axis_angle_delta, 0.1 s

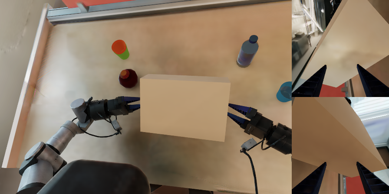R 366 -279 169, 46 88 -9, 20 -1 98, 70. L 394 69 168, 15 -99 -3, -8 2 -100, 71. Camera 159 -167 993, 29 25 -92, 7 -97 -24

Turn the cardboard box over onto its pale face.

right position: 0.4 -0.4 -0.3; rotation: 0.21 0.86 -0.46 2.2; gripper: 7.0
left position: 0.3 -1.8 -0.3; rotation: -0.21 0.95 -0.25 2.2; gripper: 7.1
